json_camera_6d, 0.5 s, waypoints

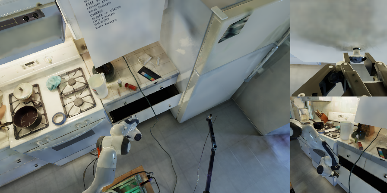R -163 292 1867, -31 -14 94, 87 -43 22, 32. Camera 1436, 0 -46 -89
{"arm": {"position": [-0.163, 0.292, 1.867], "rotation": [-0.376, -0.891, -0.254, 0.875, -0.432, 0.221], "gripper": 0.032}}

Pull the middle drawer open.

{"arm": {"position": [-0.119, 0.377, 1.821], "rotation": [-0.412, -0.897, -0.159, 0.871, -0.439, 0.223], "gripper": 0.000}}
